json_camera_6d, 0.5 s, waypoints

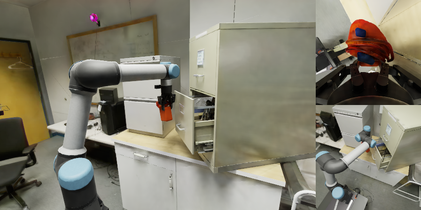R 63 19 1053, 4 97 24, 83 -17 53, 53. Camera 592, -5 -97 -24
{"arm": {"position": [0.063, 0.019, 1.053], "rotation": [-0.554, -0.176, 0.813, 0.831, -0.169, 0.530], "gripper": 0.053}}

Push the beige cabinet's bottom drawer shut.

{"arm": {"position": [0.098, 0.017, 1.058], "rotation": [-0.554, -0.174, 0.814, 0.832, -0.171, 0.529], "gripper": 0.014}}
